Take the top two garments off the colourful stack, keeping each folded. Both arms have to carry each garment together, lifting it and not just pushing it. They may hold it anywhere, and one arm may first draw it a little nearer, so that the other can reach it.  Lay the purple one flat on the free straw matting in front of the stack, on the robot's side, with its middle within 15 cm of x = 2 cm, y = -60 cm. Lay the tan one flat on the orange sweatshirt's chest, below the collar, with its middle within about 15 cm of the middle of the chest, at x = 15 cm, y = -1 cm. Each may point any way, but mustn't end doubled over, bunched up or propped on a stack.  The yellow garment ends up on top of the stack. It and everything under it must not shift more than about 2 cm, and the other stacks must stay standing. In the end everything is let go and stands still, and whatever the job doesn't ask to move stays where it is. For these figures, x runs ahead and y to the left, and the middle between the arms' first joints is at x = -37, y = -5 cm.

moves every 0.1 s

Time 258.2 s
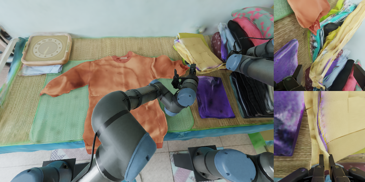C563 R650663384490591540478458588009 L597664368545541579481418554083

L529521528500495498500
L524519530
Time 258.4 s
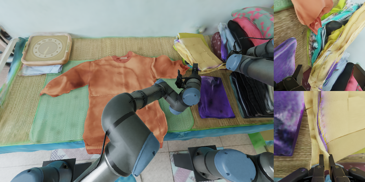C563 R650663384490591540478458588009 L602667373543541580478418553083

L515514528500500500495
L509511523500500501495
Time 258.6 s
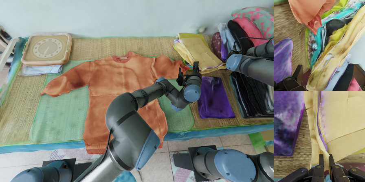C563 R650663384490591540478458588009 L605669378543541580478418553080

L503505513500500501468
L502502506500500500472
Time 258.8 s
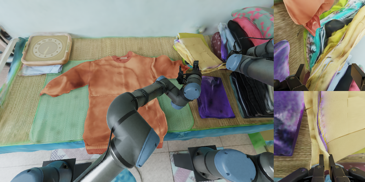C563 R650663384490591540478458588009 L606670380543541580478418553068

L500501502500500500460
L500501502500500500466
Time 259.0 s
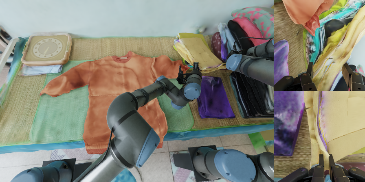C563 R650663384490591540478458588009 L606670380543541580478418553044

L501501502500500500460
L500500502500500500463
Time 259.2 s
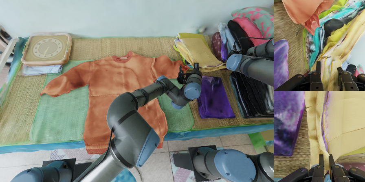C563 R650663385490591541478458588009 L606669381543541580478418553024

L500502502500500500476
L499502501499500500478
